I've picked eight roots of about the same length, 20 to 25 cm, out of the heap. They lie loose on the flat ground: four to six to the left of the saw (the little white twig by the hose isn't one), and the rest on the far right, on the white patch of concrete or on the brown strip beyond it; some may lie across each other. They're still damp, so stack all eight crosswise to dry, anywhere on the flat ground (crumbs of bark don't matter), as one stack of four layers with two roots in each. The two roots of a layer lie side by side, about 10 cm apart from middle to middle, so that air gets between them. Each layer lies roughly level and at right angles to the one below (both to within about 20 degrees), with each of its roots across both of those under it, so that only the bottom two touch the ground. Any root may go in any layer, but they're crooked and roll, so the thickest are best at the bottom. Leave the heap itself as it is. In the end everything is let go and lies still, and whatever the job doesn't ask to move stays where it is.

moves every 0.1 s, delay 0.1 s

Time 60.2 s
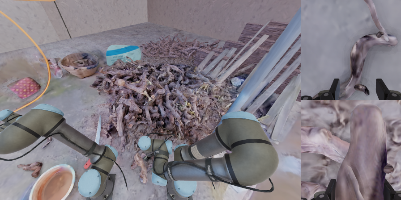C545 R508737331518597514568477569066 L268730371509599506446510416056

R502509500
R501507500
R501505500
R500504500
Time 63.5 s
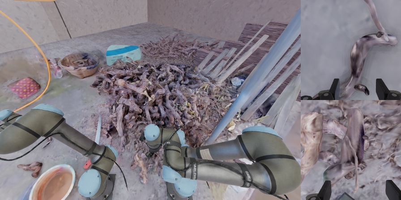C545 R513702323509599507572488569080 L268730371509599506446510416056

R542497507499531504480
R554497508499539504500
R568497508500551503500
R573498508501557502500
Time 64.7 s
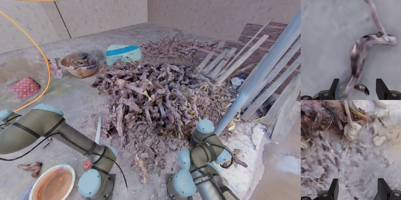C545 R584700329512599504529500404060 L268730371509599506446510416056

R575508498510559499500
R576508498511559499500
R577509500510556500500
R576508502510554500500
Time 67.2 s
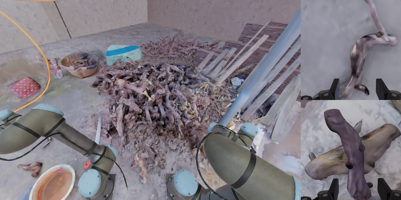C545 R660727334517598496402516487060 L268730371509599506446510416056

R505530498
R504523499
R502518499
R501509499
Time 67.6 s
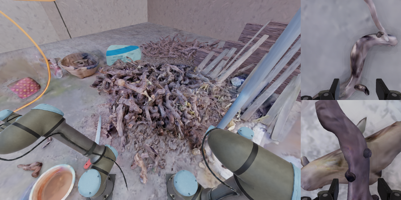C545 R662735333517598495402517487060 L268730371509599506446510416056

R500505499
hold
hold
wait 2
R500500500500500501460
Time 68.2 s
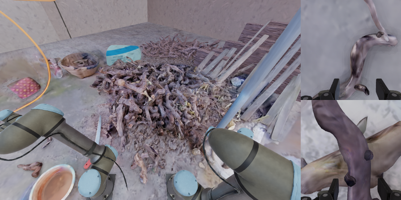C545 R662736333517598495402517487060 L268730371509599506446510416056

R500500500500500500460
R500499501500500500460
R500499501500500500460
R500499500500500500463
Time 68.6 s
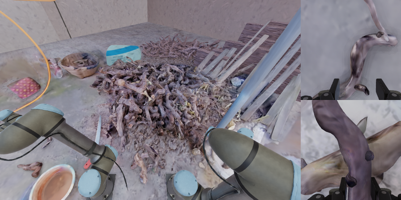C545 R661736333517598495402516487036 L268730371509599506446510416056

R500498500500500500463
R501498501500500500464
hold
hold
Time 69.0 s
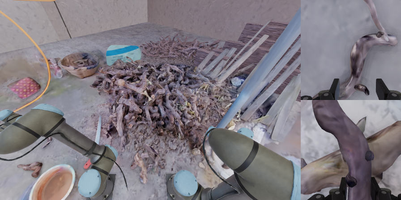C545 R662735333517598495402516487036 L268730371509599506446510416056

hold
hold
R500489499
R500477500
R498462499500498500490
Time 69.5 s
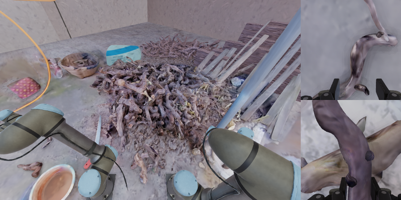C545 R661732333516599495402516487036 L268730371509599506446510416056

R496457498500497499490
R483458492498486499490
R472463488496477499490
R451470482492461501490
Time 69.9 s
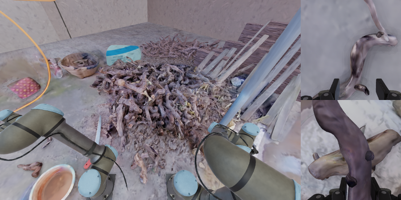C545 R654716330518598495407515466036 L268730371509599506446510416056

R439473479491452501490
R428475482490446502490
R427476487490446503490
R425477495490447504490
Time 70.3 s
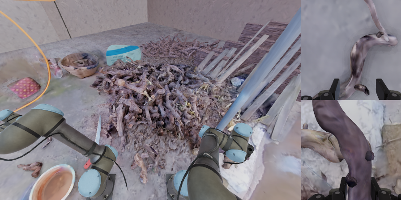C545 R632708325519598495441507420036 L268730371509599506446510416056

R425477499491448505490
R425477505492449505490
R426476507493449505490
R426477510493449505490
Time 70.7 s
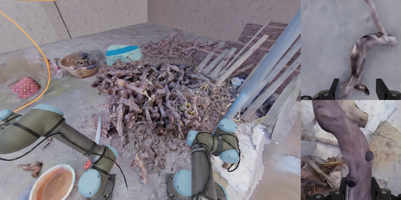C545 R605699326516599495503495400036 L268730371509599506446510416056

R425476512493448506490
R425478514492446505490
R425479513492445505490
R424483512492443504490
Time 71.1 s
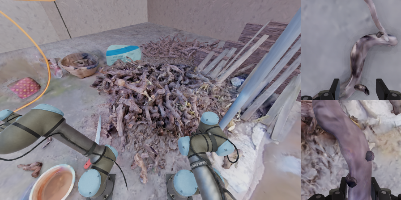C545 R578691330512599495565488425036 L268730371509599506446510416056

R423487511492441504490
R424495508493438502490
R426502506494438501490
R428511501494438499490
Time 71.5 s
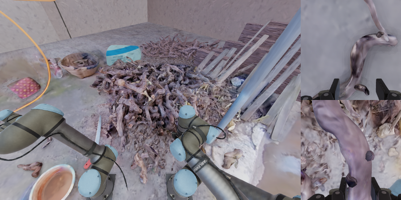C545 R550689334513599496599487494036 L268730371509599506446510416056

R430516498494438498490
R434522490494438496490
R438524486494438496490
R445527476492439495490
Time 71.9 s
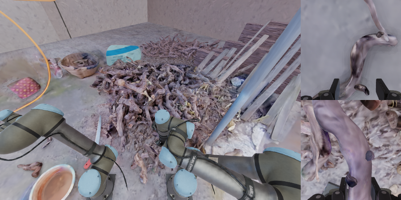C545 R525695332518598500573486567036 L268730371509599506446510416056

R450527470491440494490
R461529458491444494490
R469530450491446494490
R482533455492460496490
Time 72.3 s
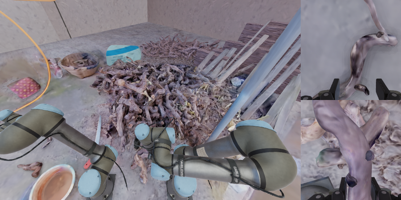C545 R508707316524597505501494600036 L268730371509599506446510416056

R490534465494472497490
R497533483497488498490
R499530491499494499490
R501518499
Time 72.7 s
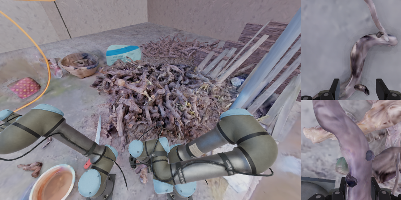C545 R506718309525597506483498599036 L268730371509599506446510416056

R501508499
hold
hold
R501504500499501499490
R502507500498501499490
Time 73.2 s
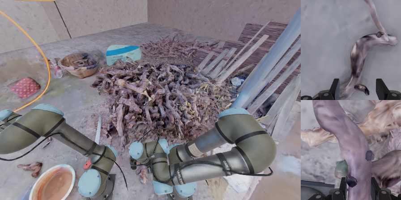C545 R506720309525597506483499599036 L268730371509599506446510416056

R502510500497501499490
R502510500497501499490
R502510500497501499490
R503510500
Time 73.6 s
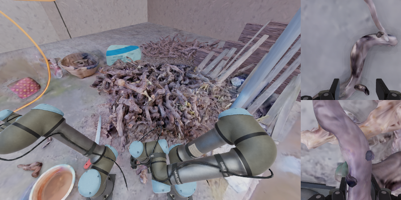C545 R507723309526597502485502599036 L268730371509599506446510416056

R502508500
R501507500
R500504500
R500504500
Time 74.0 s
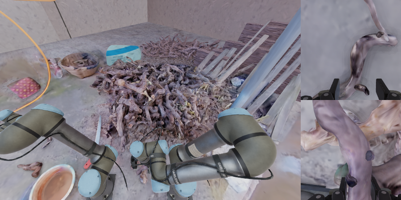C545 R507726309526597501485503599036 L268730371509599506446510416056

R501502500
R501503500
R501502500
R500502500
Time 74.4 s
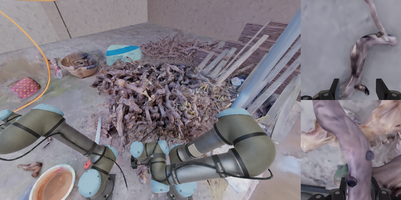C545 R507726309526597501485503599036 L268730371509599506446510416056

R501502500
R501502500
R501502500
R500502500
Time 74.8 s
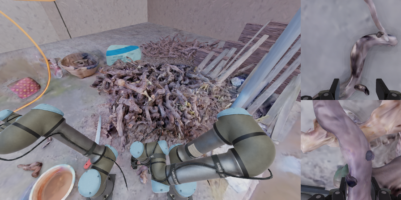C545 R507727309526597501485503599036 L268730371509599506446510416056

R500502500
R500502500
R500500500
hold
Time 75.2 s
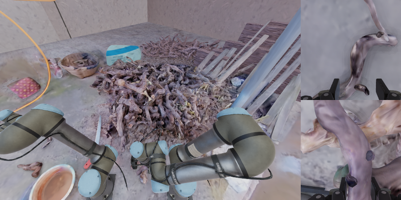C545 R507727309526597501485503599036 L268730371509599506446510416056

R500499500
hold
R501499500500500500514
R500499500500500500514
R500498500500500500514
R500499500500500500511
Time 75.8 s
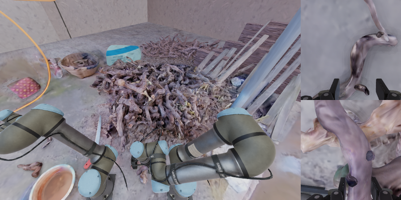C545 R507727309526597501485503599050 L268730371509599506446510416056

R498492500
R496486500
R492471500
R490462500
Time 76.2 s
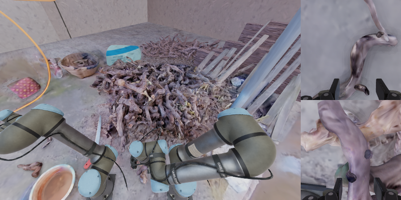C545 R506722309526596501485503599050 L268730371509599506446510416056

R491448502500500502500
R495441504500500504500
R502441507500500507500
R507446508500500509500
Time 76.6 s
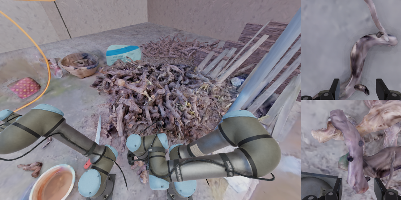C545 R504702310522598501485503599050 L268730371509599506446510416056

R509459508500500508500
R508468507499500507500
R505484504499500503500
R503493502
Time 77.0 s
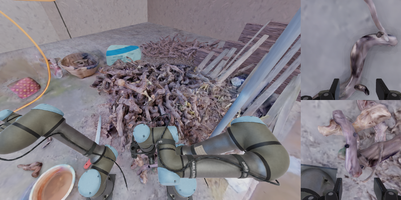C545 R507690313513599500485502599050 L268730371509599506446510416056

hold
hold
hold
R512500502499507501537
R524500504499514503537
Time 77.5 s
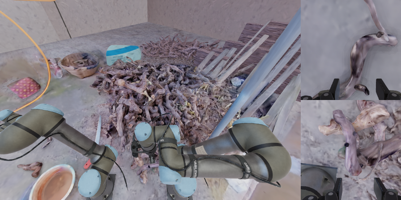C545 R508690313513599500486502599050 L268730371509599506446510416056

R546503508498527503537
R559505509498534503524
R573508510499542501511
R578510508501545500500
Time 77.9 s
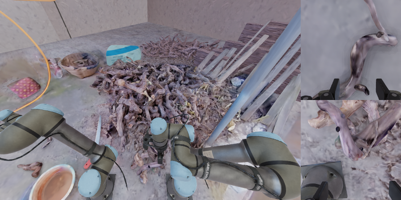C545 R527691316508599493526504597087 L268730371509599506446510416056

R581513507503547498500
R581513505504548496500
R580514503506548494500
R580514502506548493500
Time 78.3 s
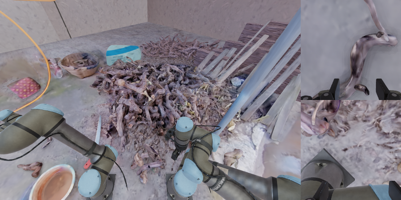C545 R557695318508599494576498564087 L268730371509599506446510416056

R578515500508547492500
R577515500508546492500
R576516499510546492500
R578517498511546492500
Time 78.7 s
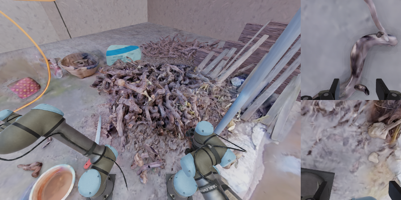C545 R589701318516599498599484502087 L268730371509599506446510416056

R578518498513545493500
R579519498514545495500
R580520500515544497500
R580520501514543498500
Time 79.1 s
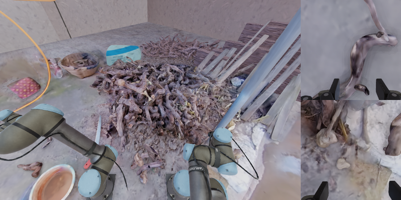C545 R615706318523597504585482451087 L268730371509599506446510416056

R578520508511539499500 L501509499
R577520514509536501500 L502517499501500501500
R575520523505531501500 L503530499
R573521526503528502500 L503535500502500500500
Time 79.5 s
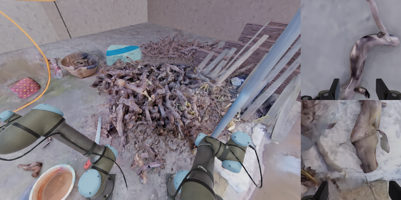C545 R643714323525597505553490416087 L268735370508599507446510416056

R561525526500521502500 L503536501
R550530521499516502500 L503532502
R530531512498508501500 L502525501
R519529506499504500500 L502519501
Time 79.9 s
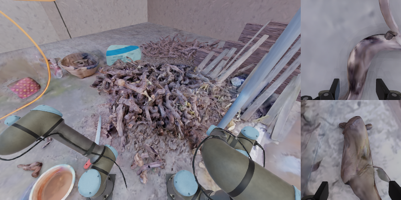C545 R663725331524597498534490406087 L269747371508599508446511417056

R506517501 L502510501
R502508500 L501505501
L501502500
hold
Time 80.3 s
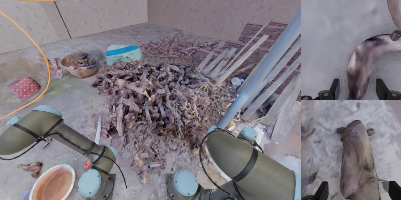C545 R664728331524597498533490406087 L269749371508599508446512417056

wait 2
L500500500500500500460
L500500500500500500460
L500500500500500500460
L500499500500500500460
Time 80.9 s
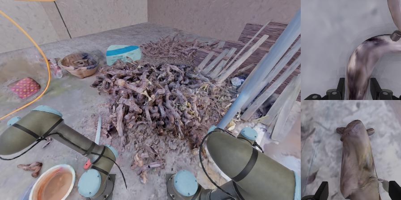C545 R664728331524597498533490406087 L269749371508599508446511417029

L500499500500500500472
L500499500500500500472
L500499500500500500472
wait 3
L500487500
L500474500
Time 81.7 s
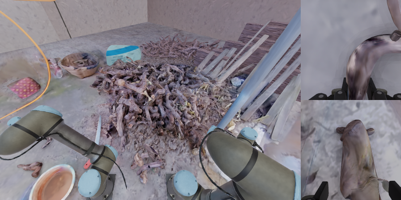C545 R664728331524597498533490406087 L270748371509599508446512417029

L502460500500502501490
L505456499500503501490
L522455495500512502490
L537458492500519503490
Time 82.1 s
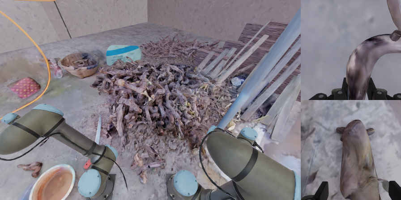C545 R664728331524597498533490406087 L272733370508599508442511419029

L556462487499529504490
L565464484499533504490
L572467481498537504490
L572469480498537504490
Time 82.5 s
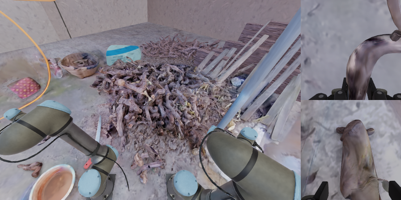C545 R664728331524597498533490406087 L295720364506600504415507448029

L572471479497536503490
L572470479497536502490
L572471478497536502490
L572471478497536502490
